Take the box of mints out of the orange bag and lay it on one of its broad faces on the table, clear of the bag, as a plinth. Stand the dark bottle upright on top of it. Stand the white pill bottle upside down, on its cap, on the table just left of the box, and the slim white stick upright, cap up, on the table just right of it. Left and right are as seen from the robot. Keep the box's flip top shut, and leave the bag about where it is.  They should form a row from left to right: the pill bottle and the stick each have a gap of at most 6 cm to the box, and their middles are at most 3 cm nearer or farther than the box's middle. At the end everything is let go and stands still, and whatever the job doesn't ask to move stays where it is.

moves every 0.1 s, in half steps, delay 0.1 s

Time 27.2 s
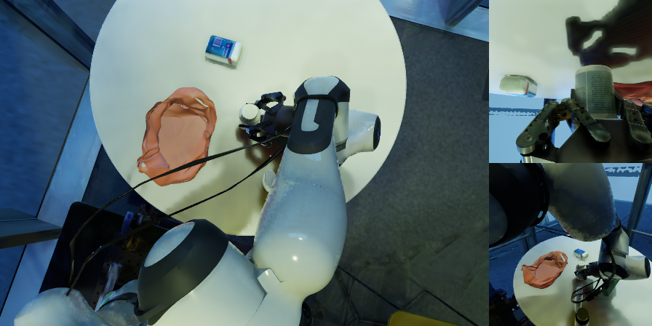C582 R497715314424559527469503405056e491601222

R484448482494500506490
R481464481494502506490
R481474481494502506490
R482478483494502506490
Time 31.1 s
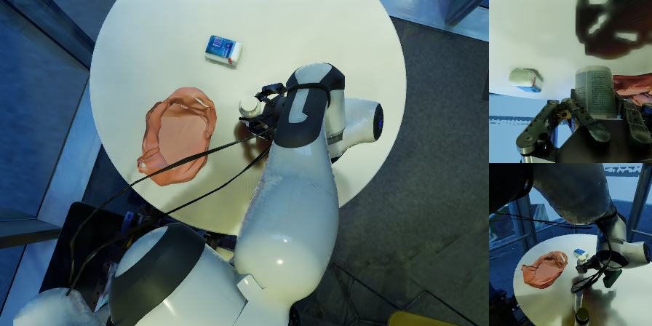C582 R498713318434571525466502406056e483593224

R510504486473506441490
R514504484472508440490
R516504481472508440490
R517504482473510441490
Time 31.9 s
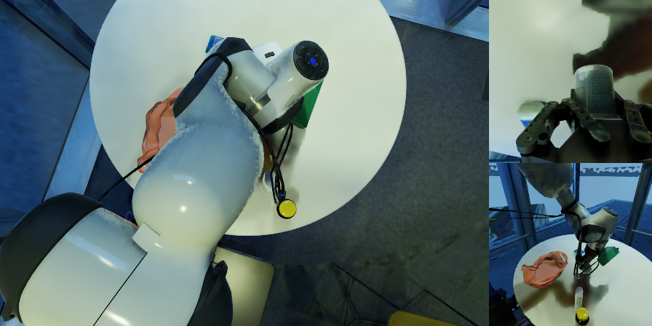C582 R502717322479598508462499407056e466585233

R521500492477510444490
R522500493477510444490
R523500495478510445490
R525502499480510444490
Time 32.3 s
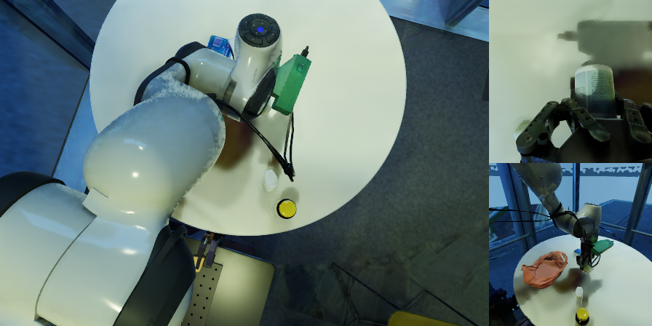C582 R504719323510599493459498409056e455585241

R525506503480510444490
R526514505478510445490
R528518504476510447490
R528524504477510451490
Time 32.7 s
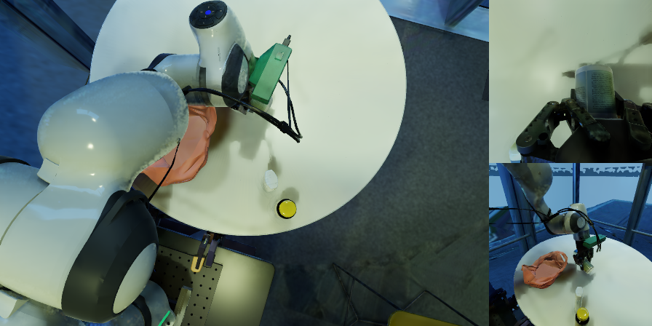C582 R505721323534593483456499410056e446588248

R529528505479510454490
R530530503485508465490
R529528501490506473490
R529522498493506481490
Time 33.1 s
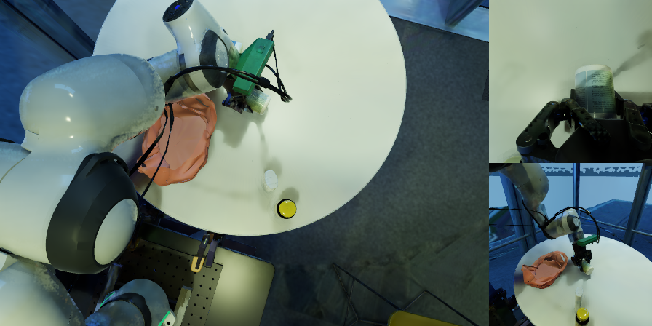C582 R505725324546586475454499411056e441594253

R528516496496504486490
R526512496498504489490
R521508496499504491490
R517506494499504491490
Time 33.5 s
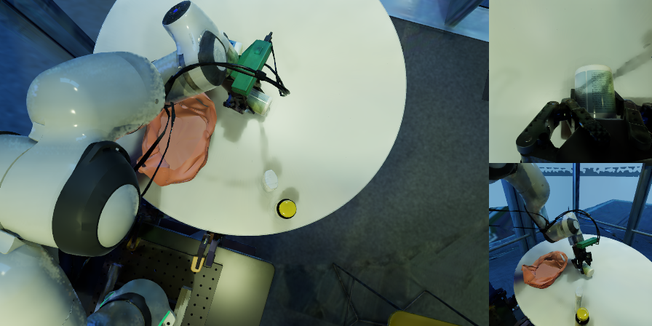C582 R506729324548584474453499411056e440597256

R516506495500502493490
R514504496499502494490
R514502496499502494490
R514502496499502494490
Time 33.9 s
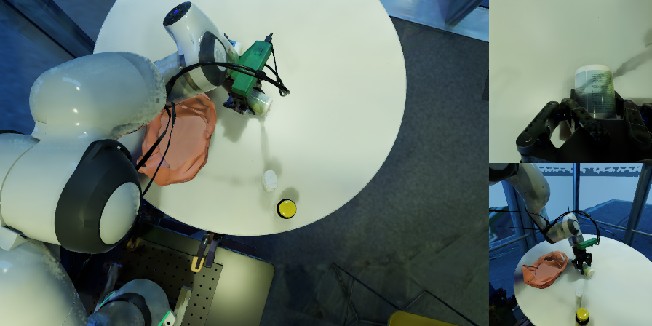C582 R507729324548584474453499412056e440598257

R513502494499502494490
R513502494499502494490
R512502493499502494490
R512502493
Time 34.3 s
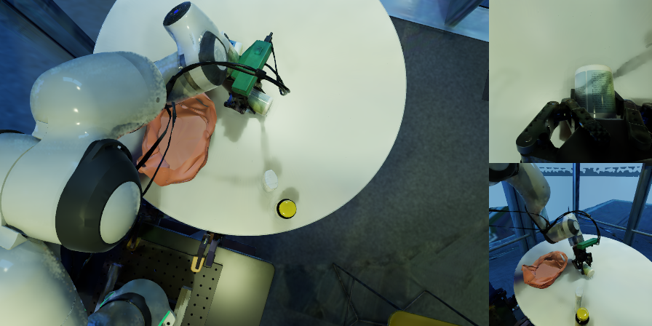C582 R507729324549583473453499412056e440598257

R508502495
R507502496
R503502498
R502502496
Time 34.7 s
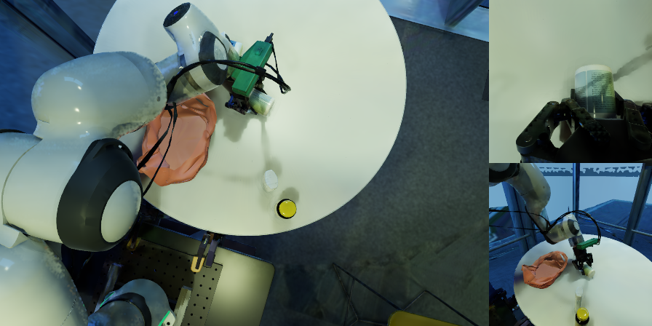C582 R508729324550582473453500412056e440599257

R501502497500500500529
R501502497500500500529
R501502497500500500529
R500500500501500502520
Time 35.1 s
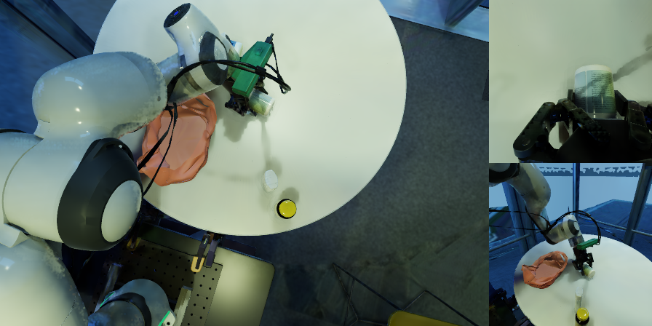C582 R508730324551582472453500412073e440599257

R499498503501500502511
R499496503
R498496504
R497496502
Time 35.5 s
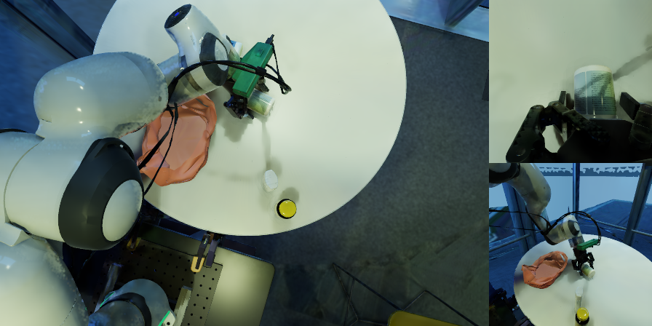C582 R509730324551582473453500412085e441599257

R497498502
R496498500
R496498500
R497498499
hold
R497498499503500505500
R496496500505500508500
R496494500509500518500
R493494500514498527500
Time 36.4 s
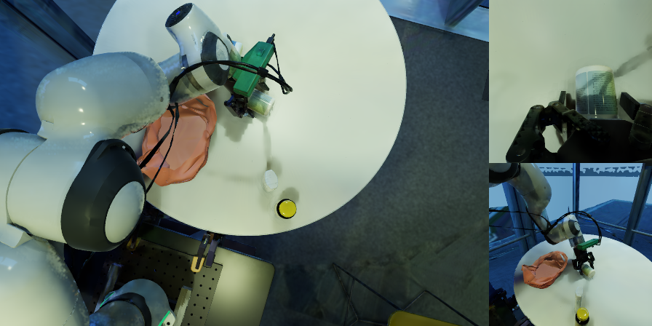C582 R509729325549583474452500412085e443598256

R491494496519498538500
R489492493523498545500
R486492490525498548500
R485492488526498550500
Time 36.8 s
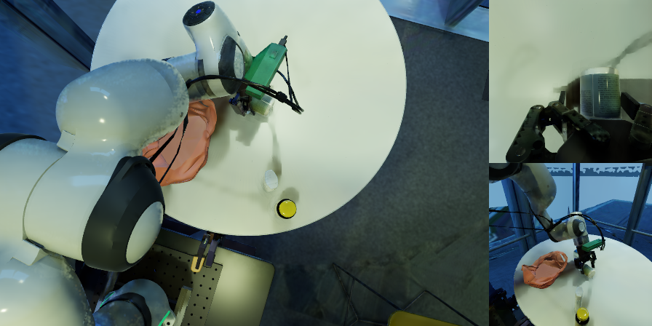C582 R509728326529594484451500413085e452594251

R481496488526498550500
R479498489526496550500
R478502490526496550500
R479504492526496550500
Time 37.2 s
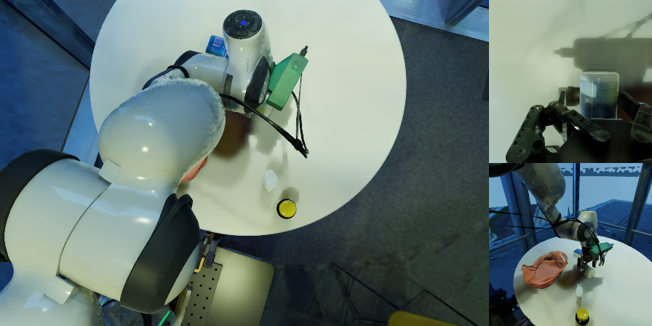C582 R508727326507600496451499413085e461592244

R479506492528496549500
R480506494527496547500
R481512495527498547500
R480516498525498548500
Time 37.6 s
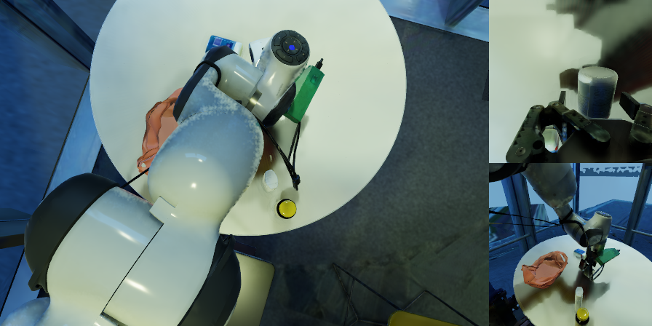C582 R507725326483598510452501412085e472591235

R477524498524498551500
R478526502524496551500
R481526507525496552500
R484528512527496554500
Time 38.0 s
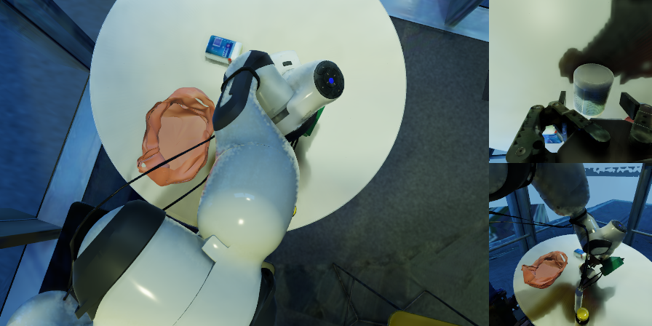C582 R506725324462590522452501412085e483595228

R485528514524498551500
R486528516524498546500
R484528517518498536500
R483526518515498528500
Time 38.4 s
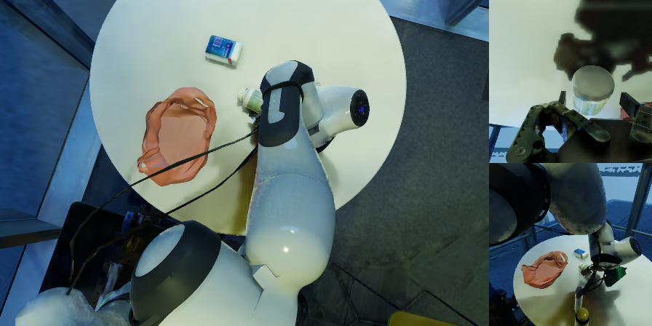C582 R506726324444577531452500413085e491603223

R482522516509496518500
R481520514506496513500
R480518510502496511500
R483516506501496509500
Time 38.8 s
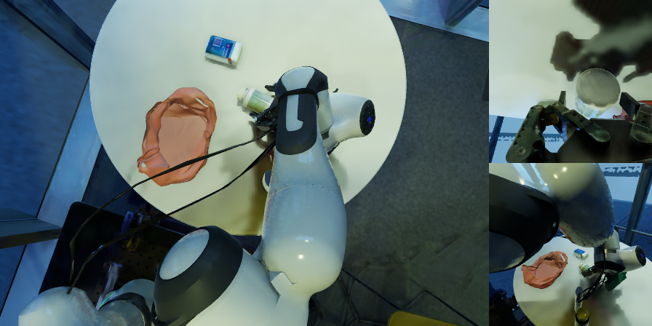C582 R506726326440573534452501412085e495607221

R483518503500498507500
R488520503
R492518503
R497512499
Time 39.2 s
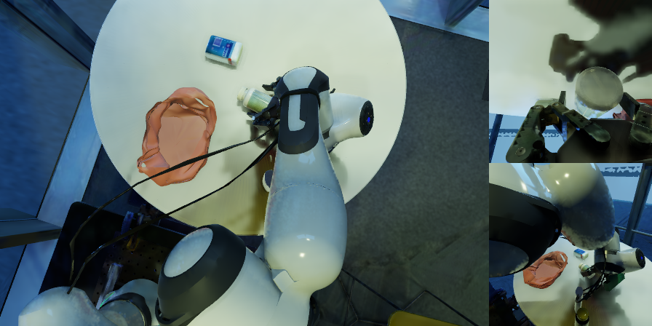C582 R503728327437570534452500412085e495609222

R502506499
hold
R503496498
R502496496
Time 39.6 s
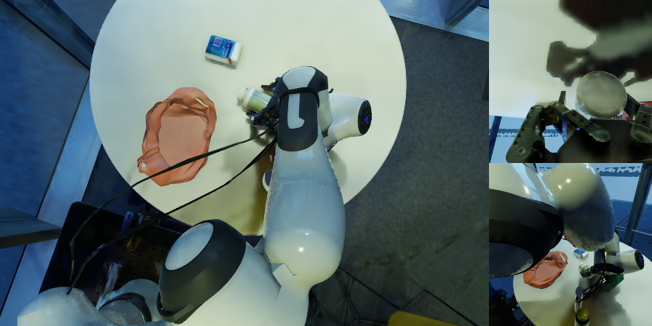C582 R504729327437570533453500412085e495610223

R500498496
R500498496
R498498497
R498498497
R498498497
R498498497
R498498497
R498498497
R498498497
R498498497
R498498497
R497498495
R498500497
hold
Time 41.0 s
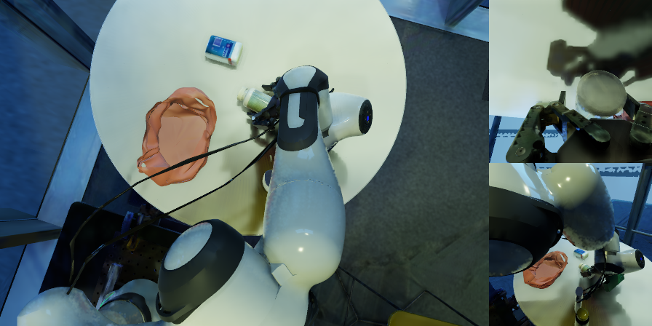C582 R504728326438571533453500412085e495609223

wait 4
R498500501500498500500
R496500500500496500500
R491500501500492500500
R488500500500488500500
R489500502502486499500
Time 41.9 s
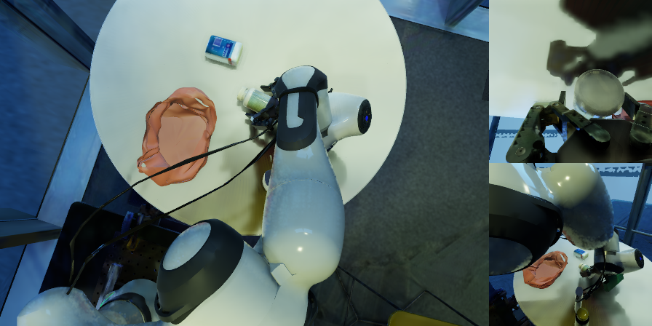C582 R502728326436570532454499411085e495609223

R494502501502486499500
R501504502501488497500
R506504501501490497500
R510506501501492497500
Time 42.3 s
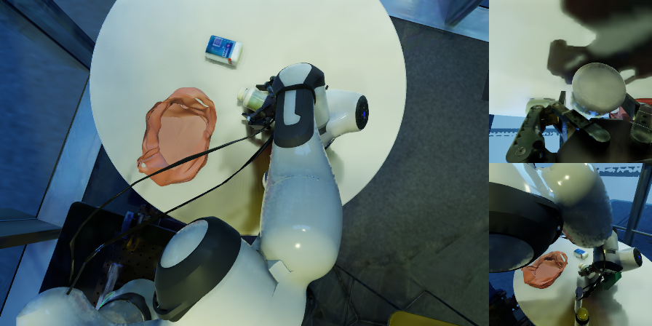C582 R500728326435570530457499410085e494609224

R510506501501494497500
R512506500501494497460
R510506501501494497460
R508506502501494497460
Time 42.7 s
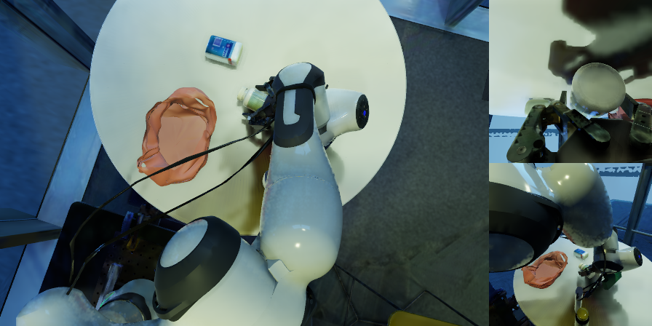C582 R501728326435571529459499409067e494609224

R505506504502496499466
R503508505500498500476
R500508504501500502482
R500508504501502502482
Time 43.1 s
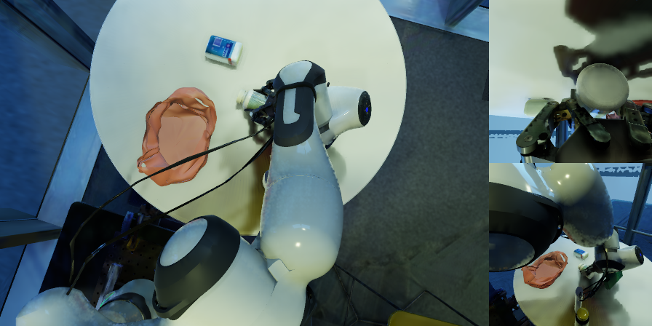C582 R501727326435571528460499408056e494609225

R500508504501502502482
R500508504
R499508503
R499508503
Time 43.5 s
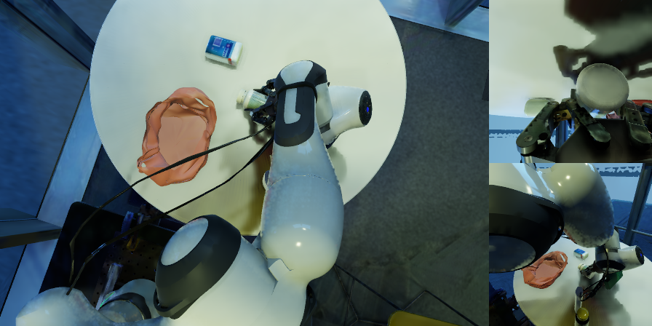C582 R501727326435571528460499408056e494609225

R499508503
R499502503
R499496503
R499478503
R499458503
R499438503
R498420501
R496416498
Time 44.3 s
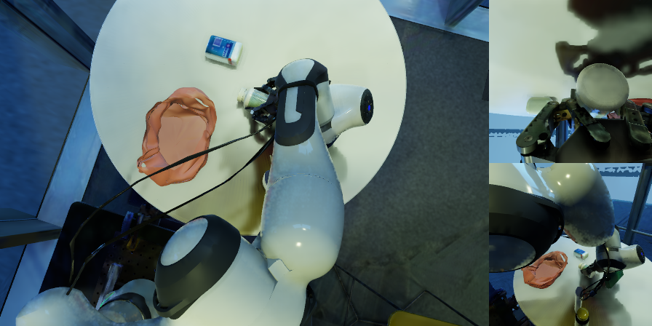C582 R502723327435571528461501408056e494608224

R496422493
R494440490
R491456489497506502490
R488468489498506504490
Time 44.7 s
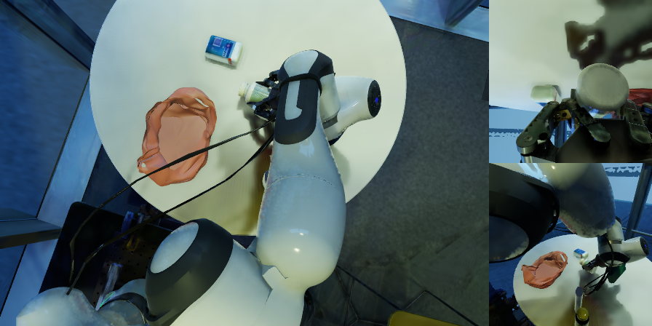C582 R503718328436571528462501408056e493605224

R485472488498506504490
R485474488498506504490
R485474488498506504490
R488476489498506504490
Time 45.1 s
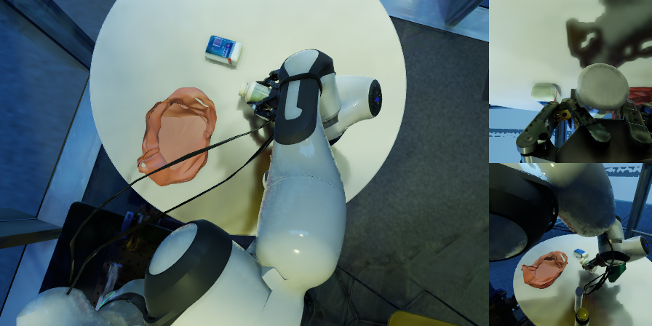C582 R502717327435571528461501408056e492604223

R489480490
R493488493
R496496498
hold
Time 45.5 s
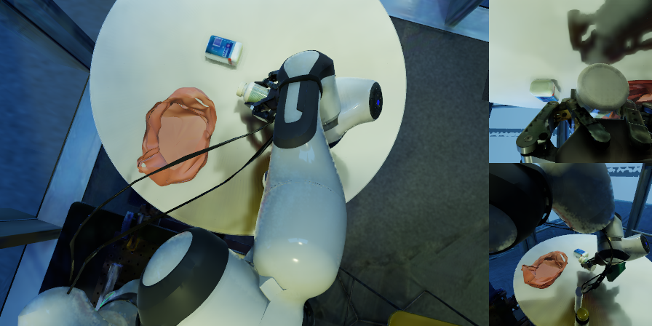C582 R501714326435570528459499409056e492602221

R500504504
R503506505
R504504507
R504504507
R504504507
R504504507
R504504507
R504504507
R504504507
R503504505
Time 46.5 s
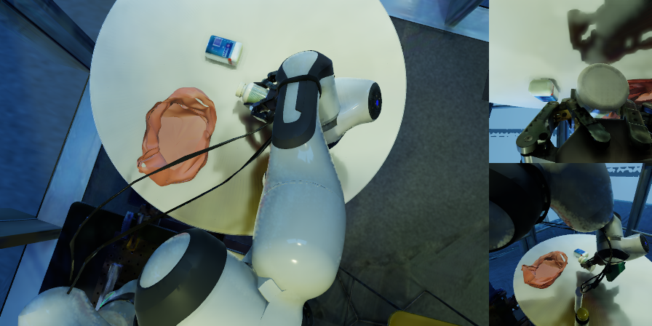C582 R501714326435570528459499409056e492601221

R501504506
R500504504
R500504504
R500502504
R502502503
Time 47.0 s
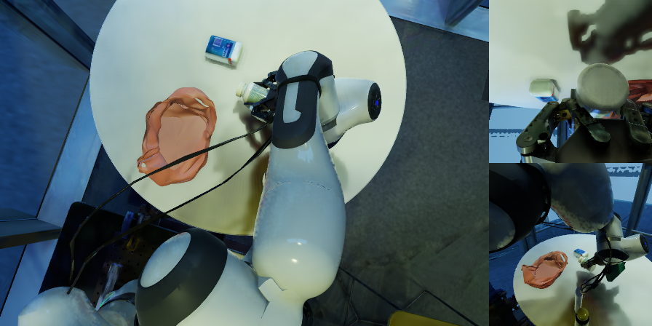C582 R501715326435570529459499409056e492602221

hold
hold
hold
hold
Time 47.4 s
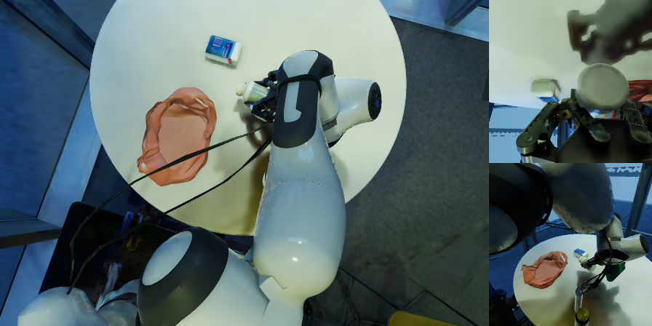C582 R501715327435570529459500409056e492602222

hold
R496496500498498497490
R492494505497496492490
R483488515491494482490
R476480522488492472490
R466472528482490459490
R459464533478490450490
